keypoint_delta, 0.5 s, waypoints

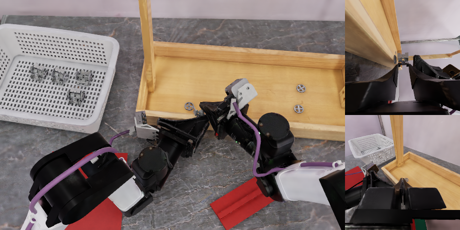R 73 718 411, -65 5 76, 76 1 65, 0. L 70 764 390, 47 2 88, 2 -100 1, 31. Camera 841, 0 88 47, 100 0 0

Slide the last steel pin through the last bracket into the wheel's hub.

R500503500489500490512500509 L500500499500531501501470501
